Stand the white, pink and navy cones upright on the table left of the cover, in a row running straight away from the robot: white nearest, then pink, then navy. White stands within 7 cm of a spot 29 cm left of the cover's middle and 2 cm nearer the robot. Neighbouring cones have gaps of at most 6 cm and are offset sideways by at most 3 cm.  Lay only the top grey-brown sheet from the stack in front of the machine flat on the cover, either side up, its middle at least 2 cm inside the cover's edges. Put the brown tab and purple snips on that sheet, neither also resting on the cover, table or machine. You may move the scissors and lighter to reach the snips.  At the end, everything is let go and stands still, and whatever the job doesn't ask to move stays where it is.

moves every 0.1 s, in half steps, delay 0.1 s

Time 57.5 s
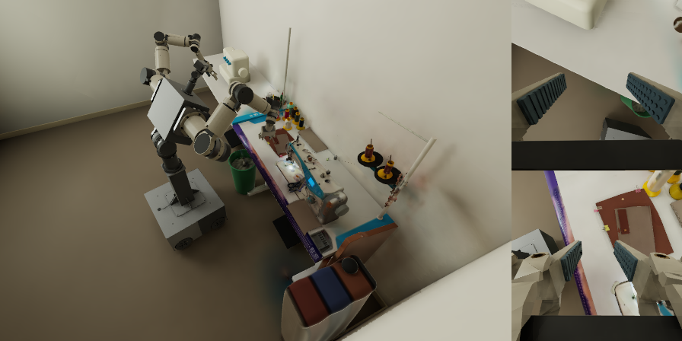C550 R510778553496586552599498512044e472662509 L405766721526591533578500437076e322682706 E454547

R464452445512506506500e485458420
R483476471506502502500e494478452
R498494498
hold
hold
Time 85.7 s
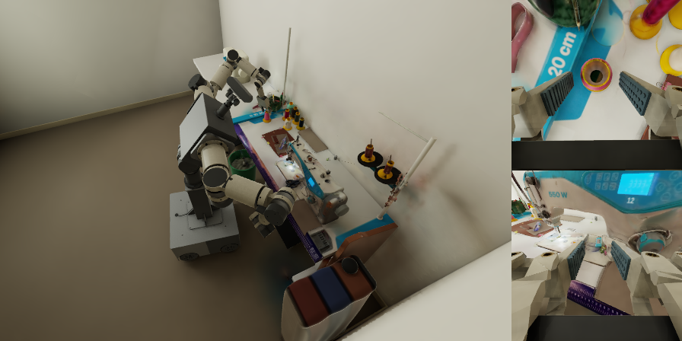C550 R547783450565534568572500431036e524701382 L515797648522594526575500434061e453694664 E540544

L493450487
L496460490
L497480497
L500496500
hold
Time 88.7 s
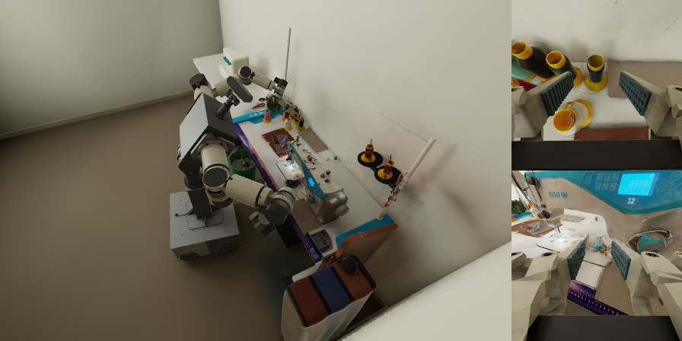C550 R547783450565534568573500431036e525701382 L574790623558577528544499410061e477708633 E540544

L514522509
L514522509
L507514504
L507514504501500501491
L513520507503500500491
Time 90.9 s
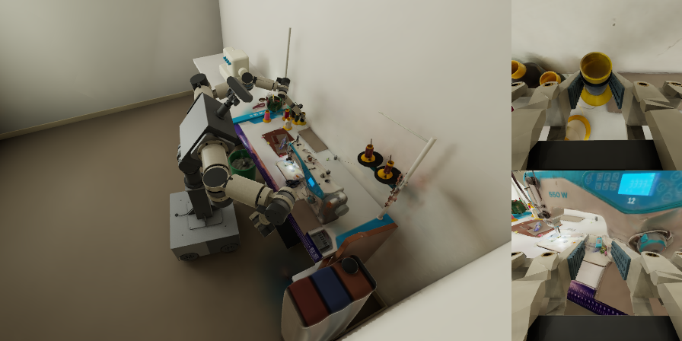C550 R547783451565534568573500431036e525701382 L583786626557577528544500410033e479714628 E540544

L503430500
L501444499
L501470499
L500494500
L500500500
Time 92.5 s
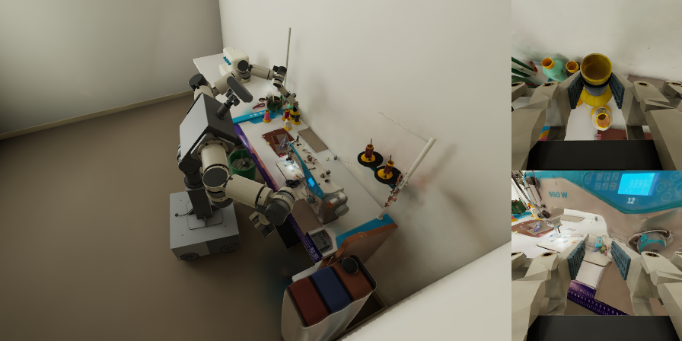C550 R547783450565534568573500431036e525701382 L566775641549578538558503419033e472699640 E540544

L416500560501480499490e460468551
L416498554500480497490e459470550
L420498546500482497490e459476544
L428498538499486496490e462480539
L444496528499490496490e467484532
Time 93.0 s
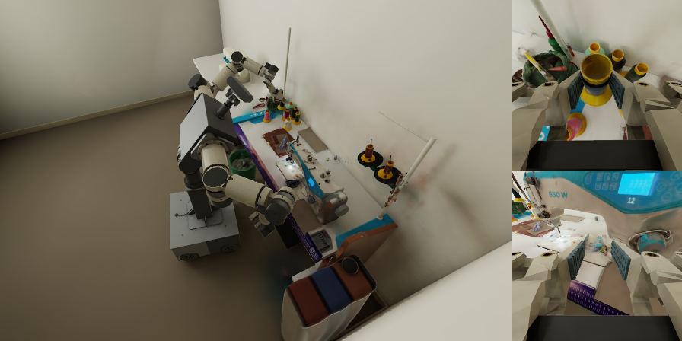C550 R547783450565534568573500431036e525701382 L543775655542578547573502431033e462691652 E540544

L457498519500492497490e477490522
L476500509500494497490e487496512
L493498504e496498504
hold
hold
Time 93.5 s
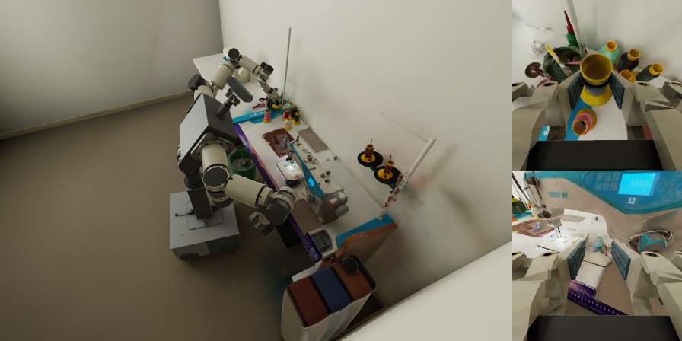C550 R547783451565534568573500431036e525701382 L535775659541577549576500435033e457690657 E540544

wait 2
L504530502e510514499
L507598504e533544491
L499644501e544566486
L490618495e536556488
L493550496e514524495
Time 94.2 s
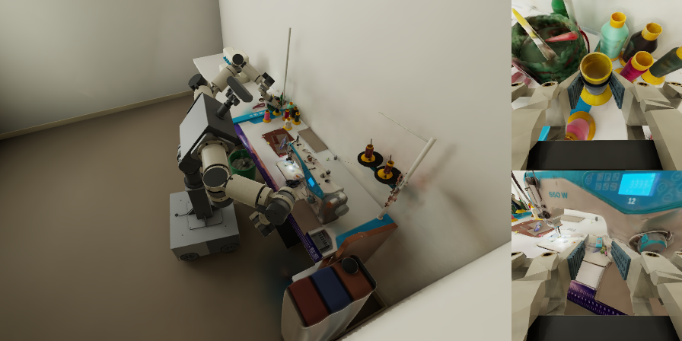C550 R547783451565534568573500431036e525701382 L536795660542576549576500435033e463698656 E540544

L499510499
hold
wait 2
L500512500
L500524500
L497514500500500500520
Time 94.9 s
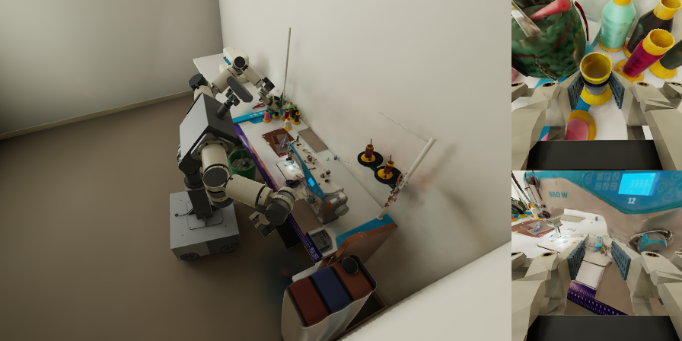C550 R547783451565534568573500431036e525701382 L536801659542577549576500435033e465701655 E540544

L497502500500500500520
L500500500500500500517
hold
hold
hold
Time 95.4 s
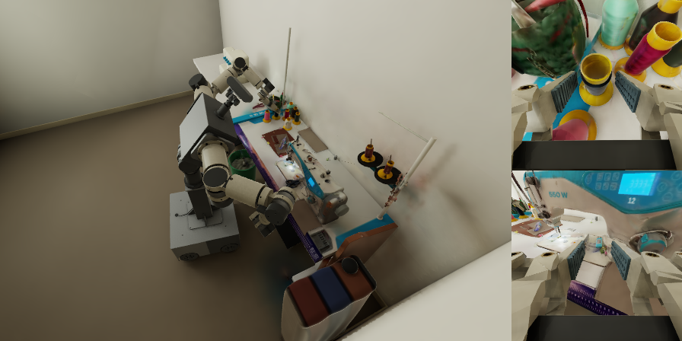C550 R547783451565534568573500431036e525701382 L535802659542577549576500435052e465701654 E540544

hold
L489472486
L475444471
L477440470499500499524
L480444473499500499524
L489468486500500500516
L499492496
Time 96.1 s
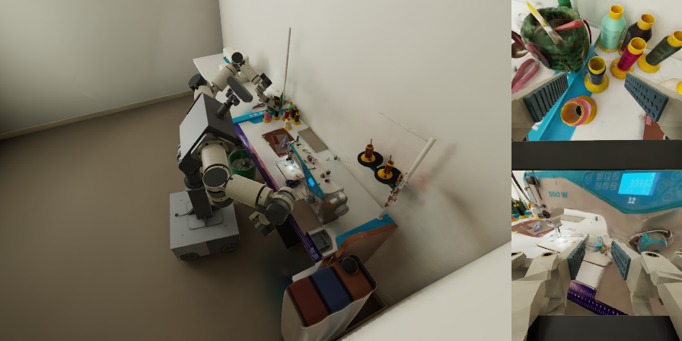C550 R547783451565534568573500431036e525701382 L530790653541577549576500435074e462694654 E540544

hold
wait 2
L513500488503504497500e510500488
L545500452510514493500e534504451
L574502406515524486500e555510412
L581508372515530483500e557516391
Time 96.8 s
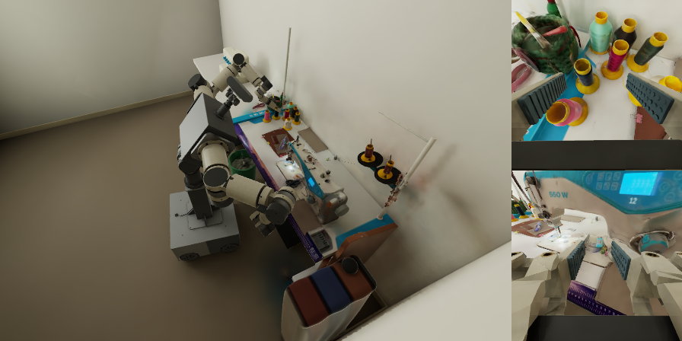C550 R547783451564534569573500432036e525701383 L536789645548572550572500430075e466694647 E540544

L565514371510530488500e547522395
L537512408506520492500e526516432
L512504464503506497500e511508473
L502502493
hold
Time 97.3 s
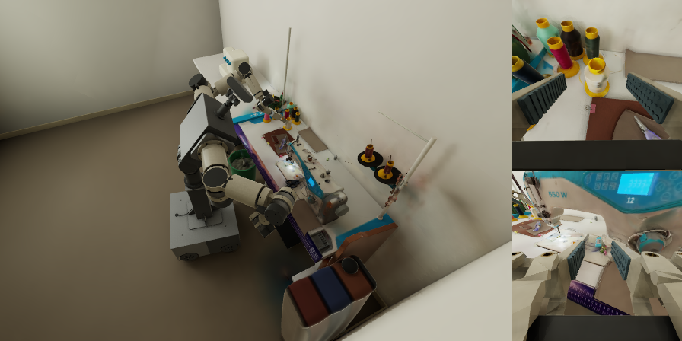C550 R547783450565534568572500431036e525701382 L549791622562564544558500418075e476697628 E540544

hold
hold
L506510506
L511520509
L511522512
L510518510
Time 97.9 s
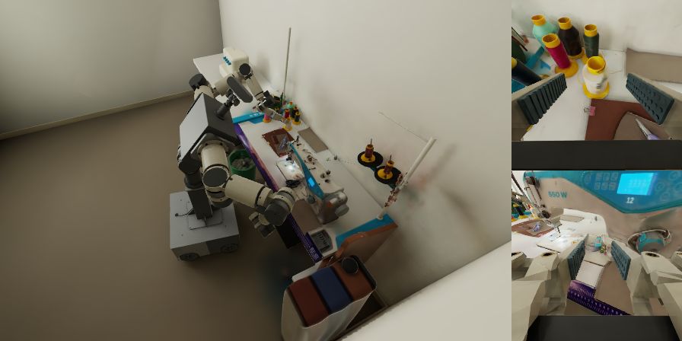C550 R547783450565534568572500431036e524701382 L551793623563564544558500418075e477699628 E540544

L511518509500500500493
L514520512500500500493
L514520512500500500495
L511514509
L511514509500500500492
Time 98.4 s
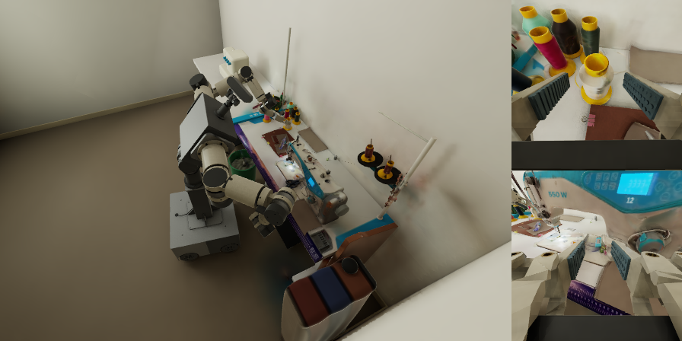C550 R547783450565534568572500431036e524701382 L554798625563564544558500418069e478704628 E540544

L514518512500500500492
L514520512501500501494
L507512507
L501504501500500500460
L500500500500500500460
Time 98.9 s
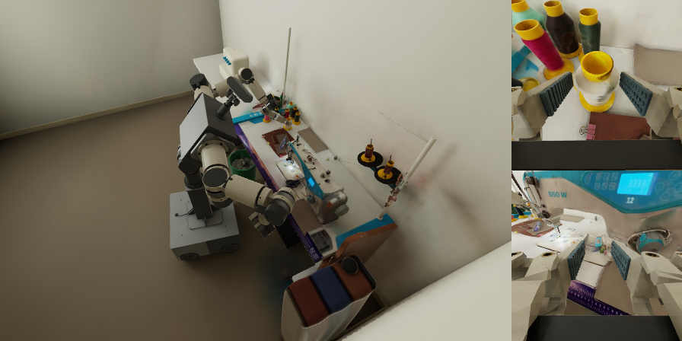C550 R547783450565534568572500431036e524701382 L557802628563564544558500418057e479707628 E540544

L500500500500500500460
L500502500500500500460
L500500500500500500460
L499500501500500500460
L500476500
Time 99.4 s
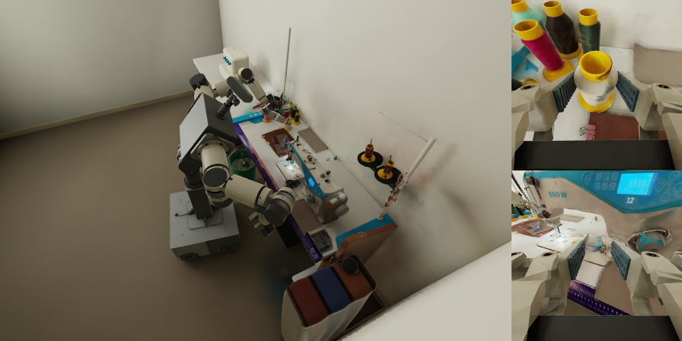C550 R547783450565534568572500431036e524701382 L557802628563564544558500418050e478706629 E540544

L500450500
L501430501
L501420501
L503416500
L503416500
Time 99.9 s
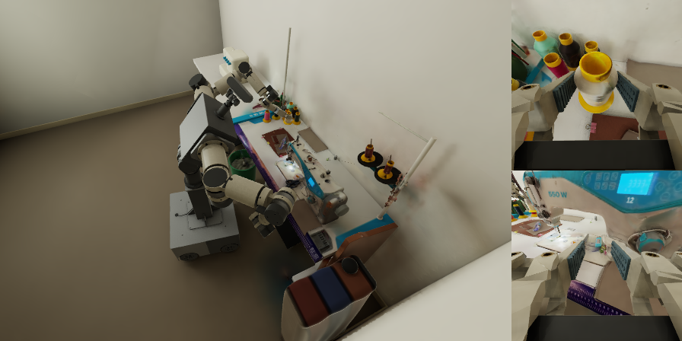C550 R547783450565534568572500431036e524701382 L557786628562564544558500418050e475697631 E540544

L501430501
L501444501
L501470499
L501492499
hold
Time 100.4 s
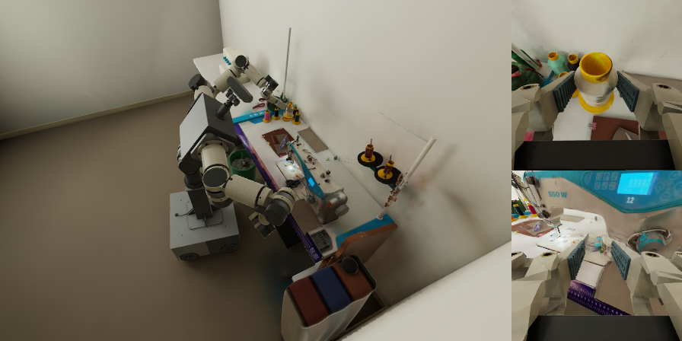C550 R547783450565534568572500431036e524701382 L557773628563564544558500418050e471689633 E540544

hold
L489500505499492501490e500498497
L456506514496474501490e503494483
L420510521496456501490e505492468
L402504522499448501490e505492459
L409498518501454499490e505492462
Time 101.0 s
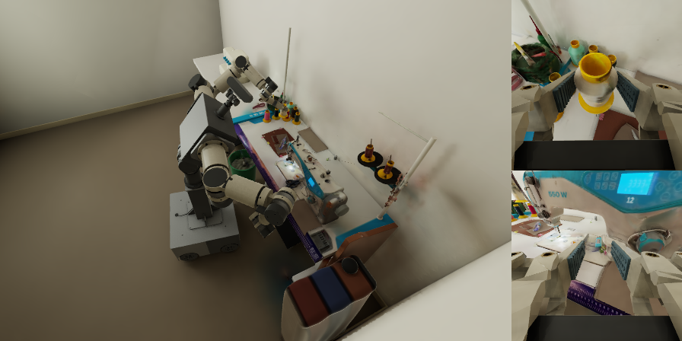C550 R547783450565534568572500431036e524701382 L544774632548566557577499436050e471688629 E540544

L440496510503470497490e503496475
L480498502501490499490e502500490
hold
hold
hold
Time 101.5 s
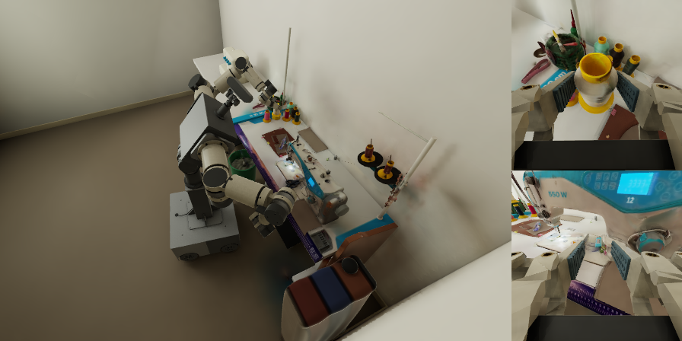C550 R547783450565534568572500431036e524701382 L533773633538565566587499451050e472687624 E540544

hold
L484502504500494500490e500498500
L443508513499480501490e496494501
L400512523496466501490e493488504
L376508530499458501490e491484505
L372500531503456500490e491486503
L389494526504464499490e491488503
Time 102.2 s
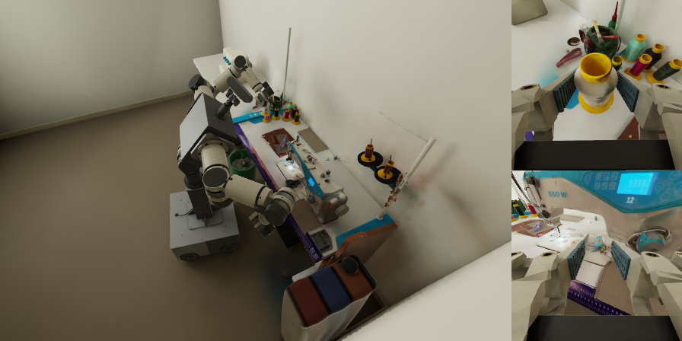C550 R547783450565534568572500431036e524701382 L509775639517566573597500477050e471685625 E540544

L432492515504478499490e494492503
L476496506503492500490e499498499
hold
hold
hold
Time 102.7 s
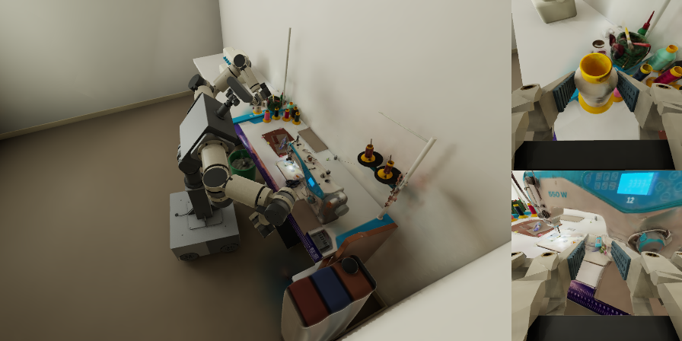C550 R547783450565534568572500431036e524701382 L497774642507564576600500491050e471684624 E540544

hold
L503530500e511518495
L506596500e537560478
L500642500e549592467
L492616500e535578473
L492548500e514534489
L497508500
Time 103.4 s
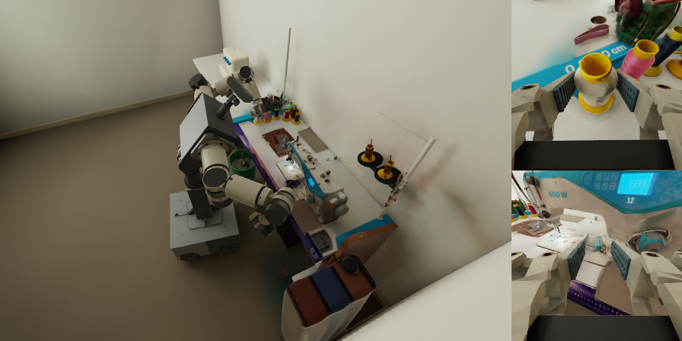C550 R547783450565534568572500431036e524701382 L497798642507564576600500491050e478698619 E540544

hold
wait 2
L500512500
L500524500
L500514500500500500520
L500502500500500500520
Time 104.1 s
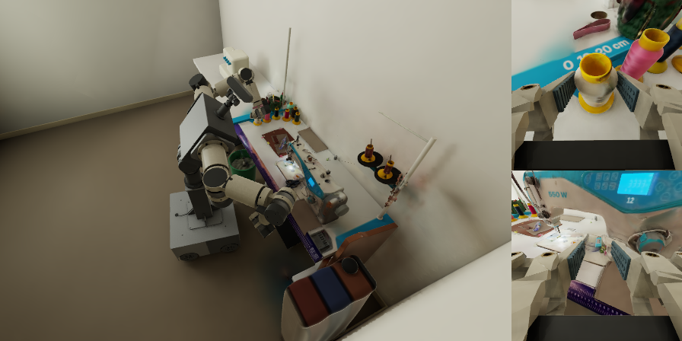C550 R547783450565534568572500431036e524701382 L497802642507564576600500491051e479701619 E540544

L500500500500500500518
L500500500500500500505
hold
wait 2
L498478480
L497456459
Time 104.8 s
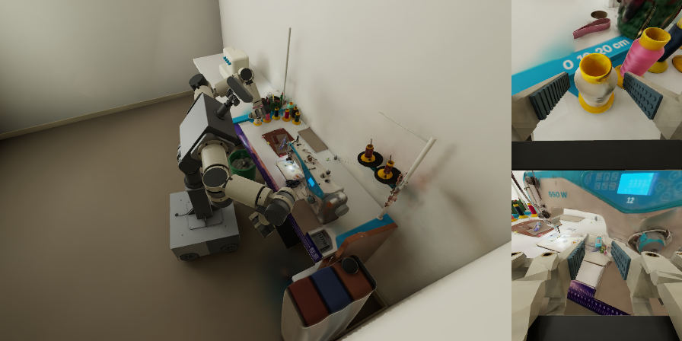C550 R547783450565534568572500431036e524701382 L497801641507564576600500491069e478700619 E540544

L483436464
L464422474
L457418483
L452418493
L458430496
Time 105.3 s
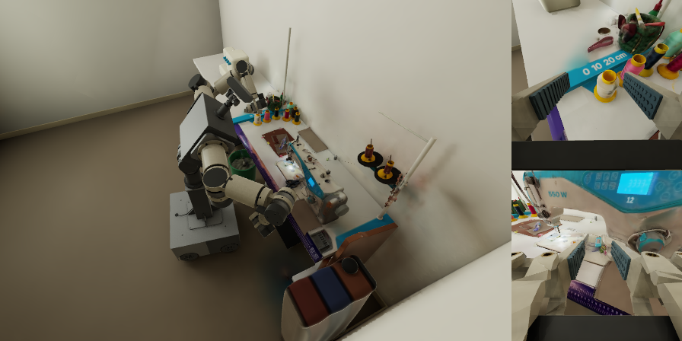C550 R547783450565534568572500431036e524701382 L488782634507564576600500491069e473687617 E540544

L466442496
L482470498
L497494500
hold
hold
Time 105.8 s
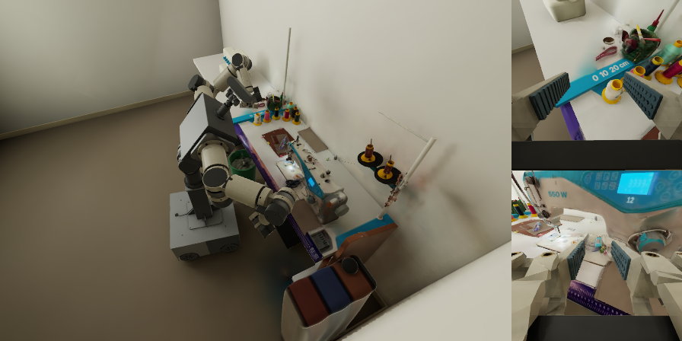C550 R547783450565534568572500431036e524701382 L482772633507564576600500491069e468679619 E540544

hold
hold
hold
hold
hold
